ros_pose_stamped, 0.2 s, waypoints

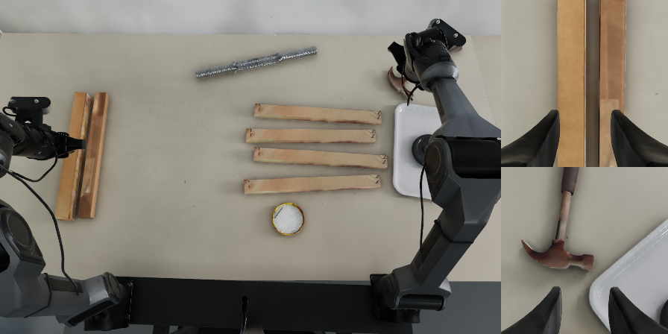R 485 -406 139, 31 -38 -87, -77 -64 1, 35. L 327 432 118, 32 4 -94, 1 -100 -4, 39. Camera 1 4 851, 34 -1 -94, -2 -100 0
right_pose: {position: {x: 0.4853, y: -0.4059, z: 0.1386}, orientation: {x: 0.875, y: -0.411, z: 0.229, w: 0.112}}
right_gripper: {position: 0.0346}
left_pose: {position: {x: 0.3265, y: 0.4320, z: 0.1179}, orientation: {x: -0.986, y: -0.002, z: -0.164, w: 0.022}}
left_gripper: {position: 0.0387}

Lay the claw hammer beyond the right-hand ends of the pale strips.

right_pose: {position: {x: 0.4877, y: -0.4015, z: 0.1423}, orientation: {x: 0.876, y: -0.409, z: 0.232, w: 0.105}}
right_gripper: {position: 0.0340}
left_pose: {position: {x: 0.3263, y: 0.4318, z: 0.1178}, orientation: {x: -0.987, y: -0.002, z: -0.161, w: 0.022}}
left_gripper: {position: 0.0382}
